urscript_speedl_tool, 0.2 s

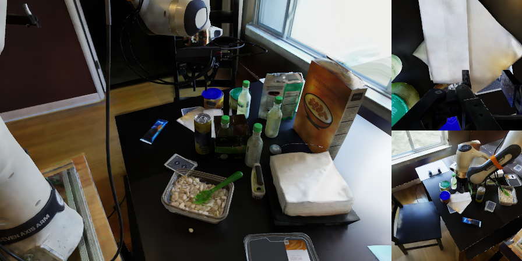R -2 464 781, 3 100 1, -100 3 5, 35. Camera 635, -2 65 76, 100 4 0

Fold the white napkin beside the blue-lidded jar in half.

speedl(in_tool([0.013, 0.023, -0.014, 0.00, 0.03, 0.01]), a=5)
rq_move(150)
